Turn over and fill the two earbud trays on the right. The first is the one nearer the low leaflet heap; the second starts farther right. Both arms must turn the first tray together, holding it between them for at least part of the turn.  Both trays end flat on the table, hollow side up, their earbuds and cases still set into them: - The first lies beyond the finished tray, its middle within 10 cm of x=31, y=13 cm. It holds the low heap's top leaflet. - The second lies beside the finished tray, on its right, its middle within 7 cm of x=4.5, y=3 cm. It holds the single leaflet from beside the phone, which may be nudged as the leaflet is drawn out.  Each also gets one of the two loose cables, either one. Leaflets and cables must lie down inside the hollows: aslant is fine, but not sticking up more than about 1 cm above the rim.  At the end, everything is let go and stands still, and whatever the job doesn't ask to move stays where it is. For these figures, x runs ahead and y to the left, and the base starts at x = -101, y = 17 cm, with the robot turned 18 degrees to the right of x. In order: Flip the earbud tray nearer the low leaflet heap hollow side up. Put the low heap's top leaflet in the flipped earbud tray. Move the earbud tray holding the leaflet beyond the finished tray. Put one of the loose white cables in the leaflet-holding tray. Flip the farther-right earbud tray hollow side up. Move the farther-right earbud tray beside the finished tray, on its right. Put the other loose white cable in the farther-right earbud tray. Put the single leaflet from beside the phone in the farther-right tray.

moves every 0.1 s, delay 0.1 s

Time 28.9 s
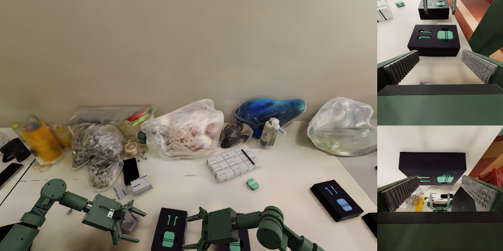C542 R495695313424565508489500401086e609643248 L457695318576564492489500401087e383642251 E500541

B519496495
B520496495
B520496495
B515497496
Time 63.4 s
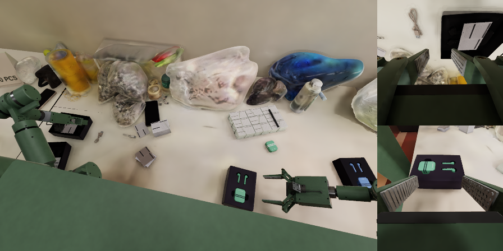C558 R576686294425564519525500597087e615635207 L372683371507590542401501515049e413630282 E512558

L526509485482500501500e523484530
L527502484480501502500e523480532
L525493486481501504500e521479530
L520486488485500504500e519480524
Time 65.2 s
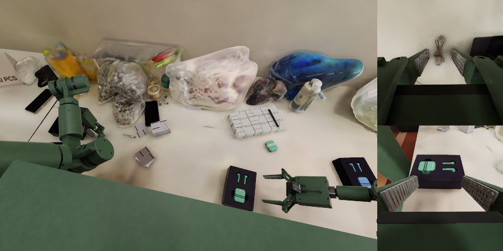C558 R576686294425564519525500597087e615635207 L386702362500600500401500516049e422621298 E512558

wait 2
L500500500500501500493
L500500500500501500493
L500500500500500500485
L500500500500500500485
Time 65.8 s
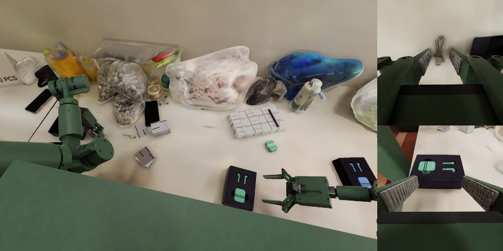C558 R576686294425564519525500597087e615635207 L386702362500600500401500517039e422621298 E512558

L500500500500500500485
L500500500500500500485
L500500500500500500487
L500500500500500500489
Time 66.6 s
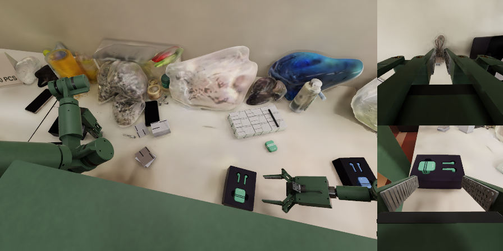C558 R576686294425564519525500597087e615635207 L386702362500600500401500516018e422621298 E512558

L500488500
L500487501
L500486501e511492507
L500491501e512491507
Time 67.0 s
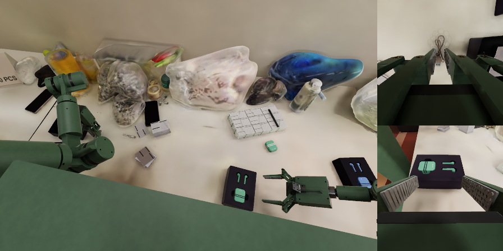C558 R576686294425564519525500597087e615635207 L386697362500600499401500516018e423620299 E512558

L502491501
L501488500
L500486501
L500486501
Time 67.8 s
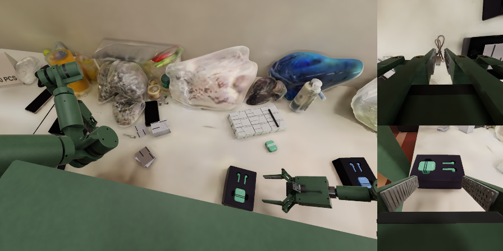C558 R576686294425564519525500597087e615635207 L386690362500600500401500516018e427616303 E512558

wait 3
L486496505501500501490e494498506
L453485519504500503490e478490521
L420471531506500504490e461479537
L407462532508499504490e452470542
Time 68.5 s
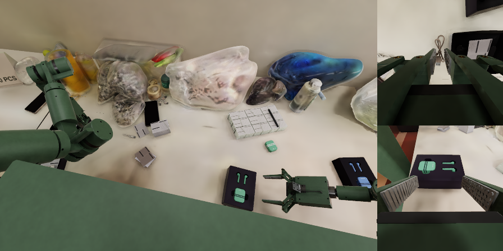C558 R576686294425564519525500597087e615635207 L372685368497600503402497517018e421613308 E512558

L417462525508498502490e455468534
L447473514505498500490e469477522
L479488506e488490508
L497498502
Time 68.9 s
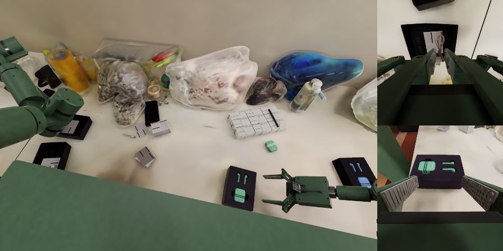C558 R576686294425564519525500597087e615635207 L343673376495599512401493515018e406602320 E512558

hold
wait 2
L499514501e501505496
L499543501e499514489
L501564498e498521483
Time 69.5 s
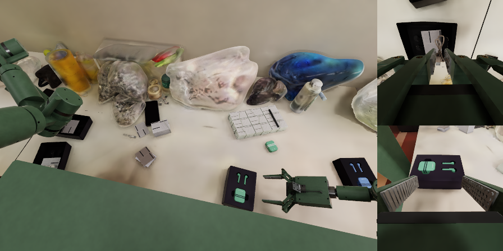C558 R576686294425564519525500597087e615635207 L343678377494599513401493515018e405603320 E512558

L503554495500499500490e499517486
L502524496e501508493
L501505498
hold
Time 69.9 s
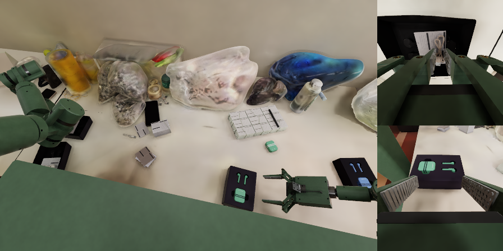C558 R576686294425564519525500597087e615635207 L344694376494599513401493514018e405608315 E512558

hold
hold
L500500500500500500531
L500499500500500500531
L500493500500500500526
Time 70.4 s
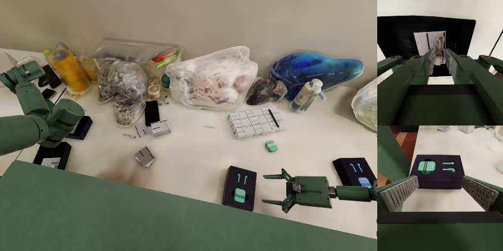C558 R576686294425564519525500597087e615635207 L343694376494599513401493514031e405608315 E512558

L500488500500500500508
L500486501
L500486501
L500489501
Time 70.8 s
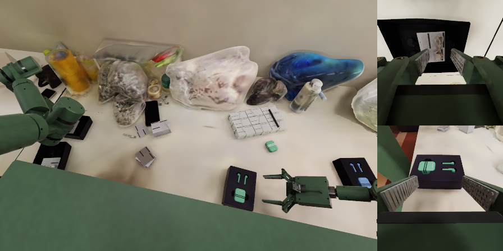C558 R576686294425564519525500597087e615635207 L344689376494599512401493514048e405607316 E512558

L500495501
hold
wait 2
L500500500500502500500e500501499
L501499499499506502500e501503497
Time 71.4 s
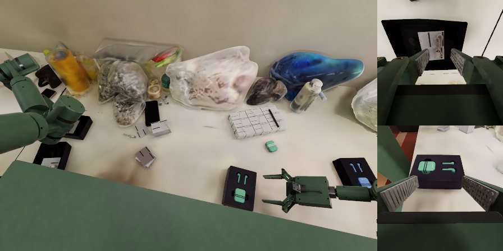C558 R576686294425564519525500597087e615635207 L344687376494599513401493514048e406607316 E512558

L504497498498511503500e503507494
L508497498498516504500e503510491
L510496498498521505500e505513488
L516496497497526506500e506514486
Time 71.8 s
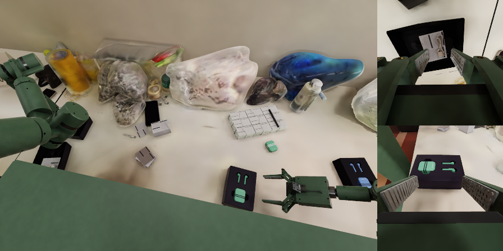C558 R576686294425564519525500597087e615635207 L346686376492599512407488534048e407610314 E512558

L523496497496530506500e507516484
L530497497496534505500e507517482
L536498497496536505500e507517480
L544500495496538504500e508517478
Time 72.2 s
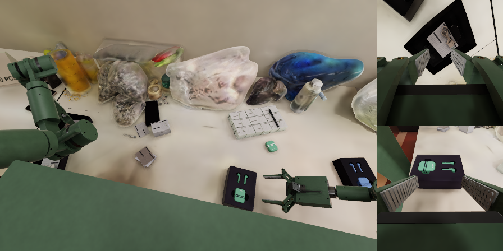C558 R576686294425564519525500597087e615635207 L357684375489599511434484574048e410617307 E512558

L551501492495541503500e508517477
L556502488495542502500e508516477
L560502485496542500500e509515476
L562502481497541499500e510514475
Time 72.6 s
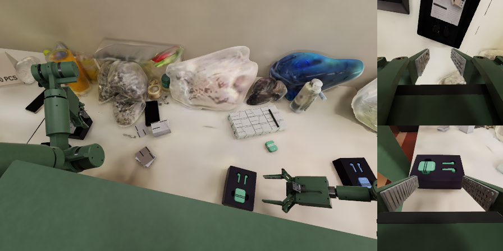C558 R576686294425564519525500597087e615635207 L380683371492599511491488599048e413623297 E512558

L562503478497540498500e509512475
L561502475497538497500e508511477
L556501473498535497500e508509478
L550500473499531497500e508508479
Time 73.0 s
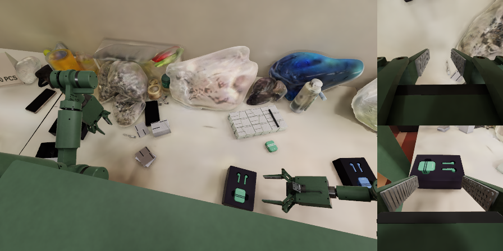C558 R576686294425564519525500597087e615635207 L406684362501600509548492587048e417628288 E512558

L543500475499527496500e507506483
L535499478499522496500e505504486
L525499483500516498500e503503490
L514500490500509499500e502502494
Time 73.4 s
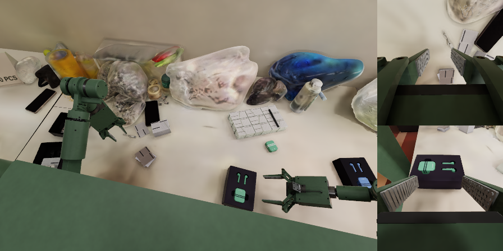C558 R576686294425564519525500597087e615635207 L423683352509599506576489564048e420631281 E512558

L505500496500503499500e501501498
hold
hold
hold
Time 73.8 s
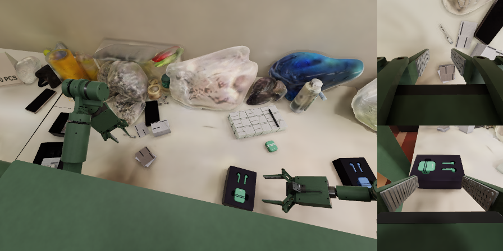C558 R576686294425564519525500597087e615635207 L425683350510599506579488560048e420631279 E512558

hold
L505502501500503499500e500500500
L520505504502510498500e500501499
L539509507504519496500e501502496
L558513505506528493500e501502494
L575514499508534490500e501503491
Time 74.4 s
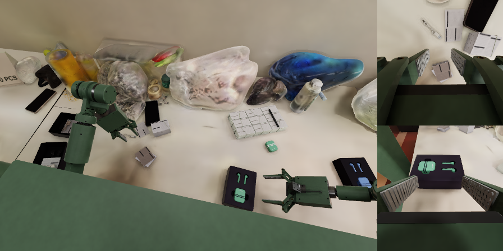C558 R576686294425564519525500597087e615635207 L438686353517598508590481540048e421631278 E512558

L589515490509537488500e502503490
L597513478509539486500e503503490
L602510465510539485500e503503489
L604505453510538483500e503503488
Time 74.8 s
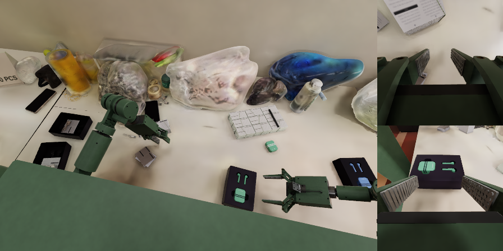C558 R576686294425564519525500597087e615635207 L479691347540591506590461481048e421633274 E512558

L600501441510536481500e503503488
L592496436509532481500e503503488
L579493434508528483500e504502490
L565490438507523484500e503502490
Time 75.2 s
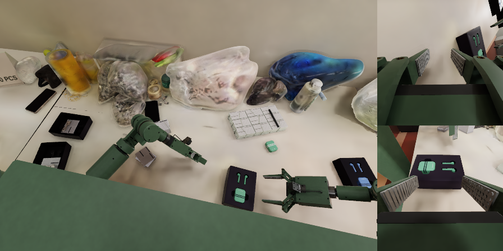C558 R576686294425564519525500597087e615635207 L521691323564576491554448434048e423634269 E512558

L550490446505517486500e502502491
L535492459504512490500e501501493
L519496476502507494500e501501496
L506499492e500500499
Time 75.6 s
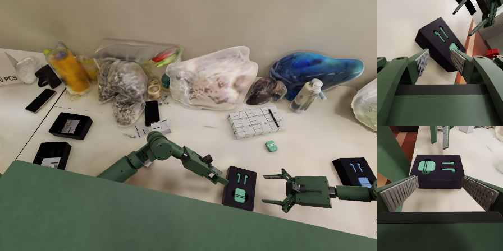C558 R576686294425564519525500597087e615635207 L541687303574565481527446420048e424634266 E512558

L501500498
hold
hold
hold
R500500500516485495500 L500500500504503499538
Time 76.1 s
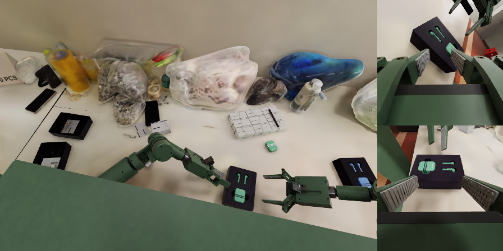C558 R576686294425564519525500597087e615635207 L542687301574564480525446420048e424634266 E512558

R500500500533471491500 L500500500508507498538
R501500500537468490500 L500500500509508498528
R501501499537468490500 L500500500510508498509
R500501499536468490500 L500500500510508497500
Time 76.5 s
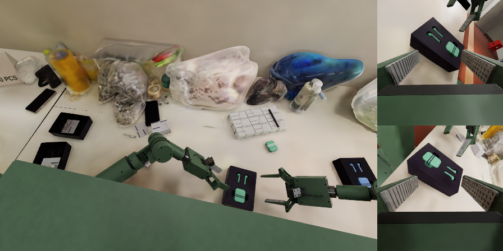C558 R576686294426564519482453587087e620634206 L542687301574564480516455412086e422634268 E512558

R500501499536468490500 L499500500509508497500
R500500499537468490500 L499501500509508498500
R501500499536469491500 L500500501509508498500
R501501499536468491500 L500500501509509497500
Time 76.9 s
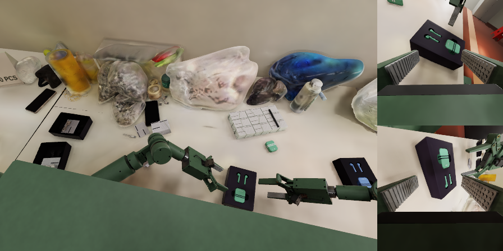C558 R576686294426564519442424529087e625632204 L542686301574564480503468405086e419635271 E512558

R500501500537468490500 L500500500510509497500
R500500500537469490500 L500501500510508498500
R500500499536468490500 L500500500509508498500
R501501499536468490500 L499500500509508497500
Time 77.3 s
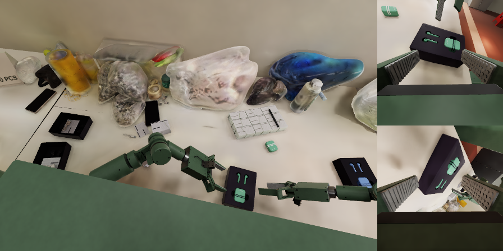C558 R576686293426564519435439454087e629630203 L542686301574564480489482402086e417634274 E512558

R501500500537468490500 L499500501510508497500
R500500499537468490500 L500501500509508498500
R500501500536468490500 L500500500509508498500
R500501500519483495500 L500500501505504499500
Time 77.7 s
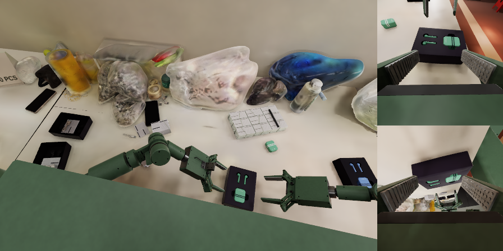C558 R576686293426564519467490406087e633629203 L542686301574564480476497403086e415634277 E512558

R500500500503497499500
hold
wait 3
R499506499 L500506499
R498512499 L500512499
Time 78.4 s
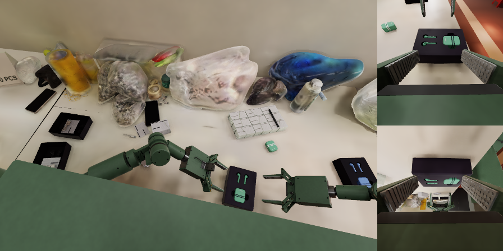C558 R576687293426565519475500403087e634628203 L542687302574564480474500403086e415634278 E512558

R497514498500501500500 L499514499
R497513498 L500514499
R497513497 L500514499
R497514498 L500513499
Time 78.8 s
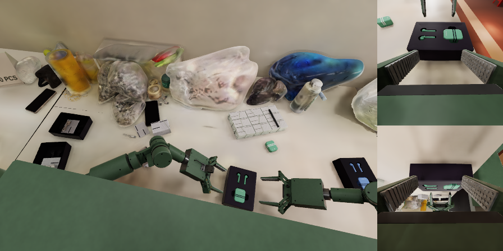C558 R575692293426565520474500403087e632629202 L542693301574564480474500403086e415634277 E512558

R497514498 L500513499
R498509499 L499509499
R496507500 L503507499
R493508501 L507509498
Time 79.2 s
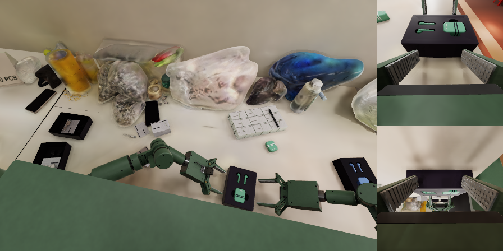C558 R574697292426565520474499403087e631630202 L542697301574564480474500403086e415634277 E512558

R493505502 L507505498
R494501502 L506501498
R496494501 L504494499
R498488500 L501487499
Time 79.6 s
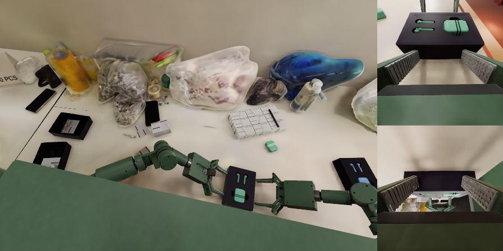C558 R572699293427565520474500403087e629630202 L544699301574565480474499403086e417634277 E512558

R498488500 L501487499
R493490500 L497490499e497502492
R489491501 L492491499500499499500e493504490
R487492501500499501500 L490491499
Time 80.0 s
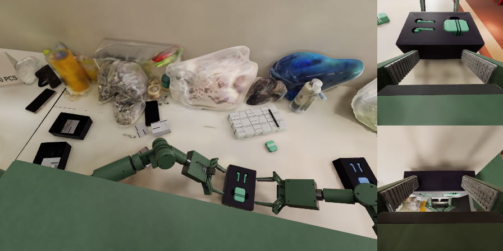C558 R571694293427565520474500403087e629630202 L543695301574565481475500403086e416634275 E512558

R487492501 L489492499
R487491501500499501500 L490492499500499500500
R489493500 L492493499
R489493501500499500500 L492493499500499499500
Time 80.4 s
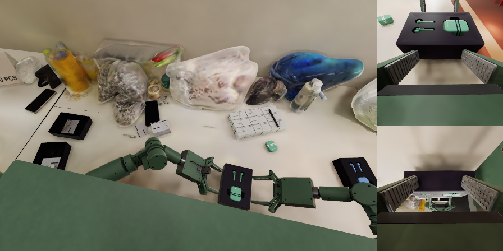C558 R566691293426565519476500403087e628631203 L538691301574565482476500403086e412635273 E512558

R488492501 L490492499
R487491501500499501500 L489492499500499500500
R487491501 L490492499
R487492501500498500500 L490492499500498500500
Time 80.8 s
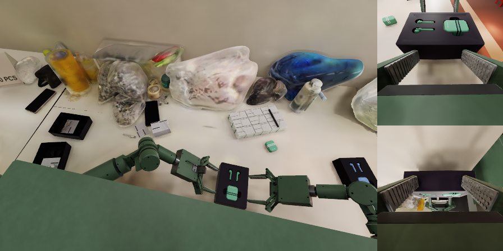C558 R561688294426565518477500403087e627631204 L534688301574565483477500403086e408636271 E512558

R489494500 L492493499
R494496500 L497496499
R497498500
R498499500
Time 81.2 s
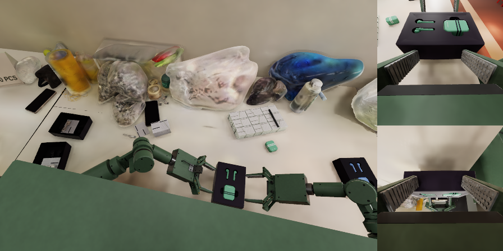C558 R559686294426565517478500402087e626631206 L531686300574565484479500402086e406636270 E512558

hold
R498499500
R498499499
R498499499
R498499500
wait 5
R495496499492500503500 L500496498491500501500
R492493498484500505500 L499493496483500502500
R492491500483501507500 L499490499482500501500
R492491500483501508500 L498490499481499500500
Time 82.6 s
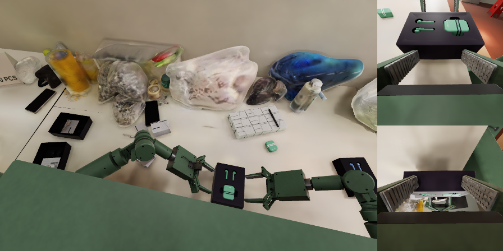C558 R557685293423563506478483404087e627632213 L529685299573563473479484404086e407635275 E512558

R492491500483501509500 L498490499481498499500
R491490500484502510500 L498490499481498498500
R490491500484504510500 L497491499482497498500
R490492501485504510500 L497491500482497498500
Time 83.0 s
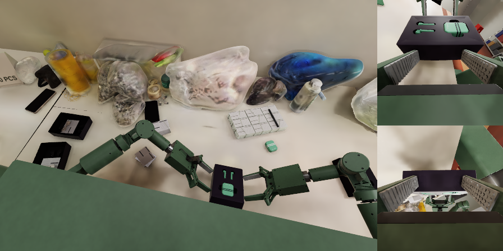C558 R555682292415553494480457412088e626631223 L528682298574552458481457412087e410633282 E512558

R490492501485504511500 L497492500481496497500
R490493501485505511500 L498492501482495497500
R490493501485506511500 L497493500482494497500
R490493502486507510500 L497493501483493497500
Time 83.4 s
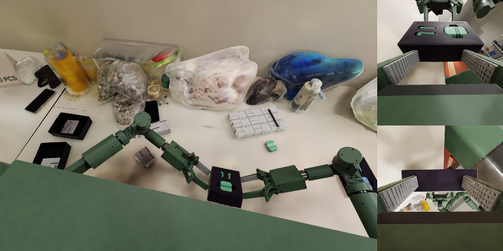C558 R551679292407536490483435426089e624631229 L526679298579537451484435426087e411632284 E512558

R489493502486507510500 L496494500482493497500
R489494501485508510500 L496494500482493497500
R490495502485509510500 L497495501483492498500
R490495502485509510500 L497495501483491498500
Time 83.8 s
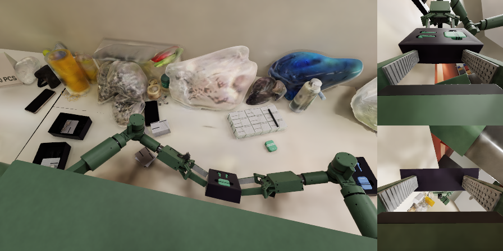C558 R548676292402520495486419444089e622632229 L524677298585520452487419443088e410632282 E512558

R489495502486509509500 L496496500482491499500
R490496501486509508500 L495497500483491500500
R489497502485509508495 L495497501483491500500
R489497502485509507505 L495497502483491500500
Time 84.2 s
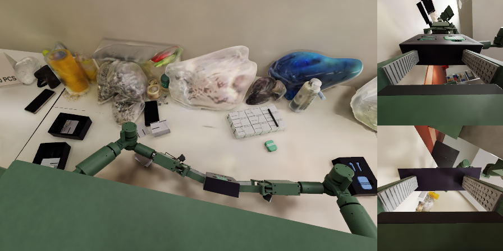C558 R545675293400507506491407465090e618634224 L522675299592507461492407464089e408634275 E512558

R490498502485509506500 L495498502484491501500
R490498502485509506500 L495499501484491502500
R490499502484508506500 L494499501483493503500
R490499502483507505500 L493499502483494503500
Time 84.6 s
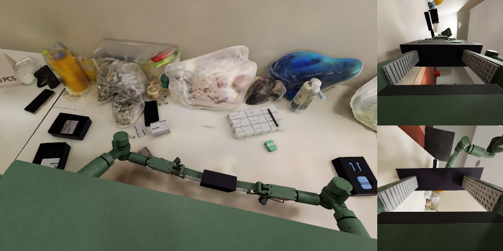C558 R541674295402501519497401489090e614635215 L519674300596501473498401488089e406636266 E512558

R491500502483507504500 L493500502483494504500
R491501502483507504500 L493501502483494505500
R492501502484508504500 L493502502484493505500
R492502502484508503500 L493503502485492505500
